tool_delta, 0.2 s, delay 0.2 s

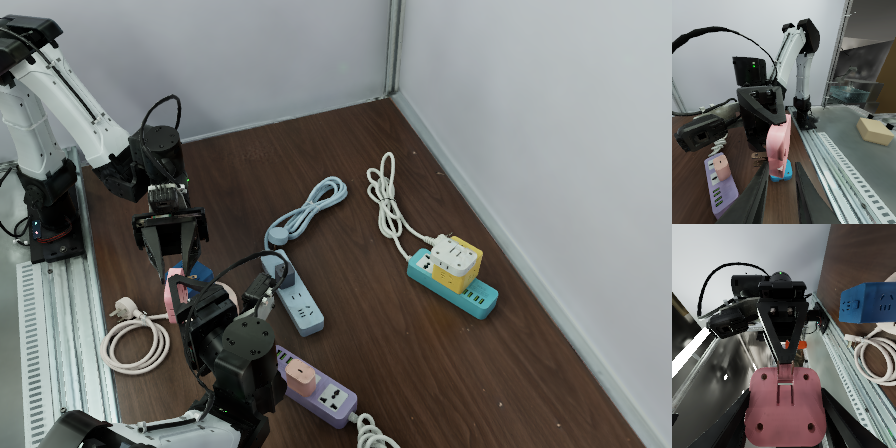R -201 690 512, -65 1 76, -1 100 -3, 65. L -219 690 557, 20 2 -98, -98 -4 -20, 29. Camera 896, 0 73 69, 100 0 0

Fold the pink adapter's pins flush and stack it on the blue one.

R502500498500500500459 L503493525493500502499
